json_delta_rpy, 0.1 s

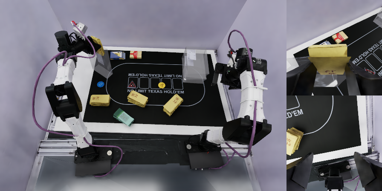R 254 -389 252, 39 -12 -91, -31 -95 -1, 86. L 564 266 275, 72 -66 -19, -66 -75 10, 53. Camera -147 67 933, 48 -6 -88, -8 -100 2

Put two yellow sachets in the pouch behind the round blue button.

{"left": {"position": {"x": -0.9, "y": -0.8, "z": -3.0}, "rotation": {"roll": 0.1, "pitch": 0.3, "yaw": -0.1}, "grip": 0.86}}
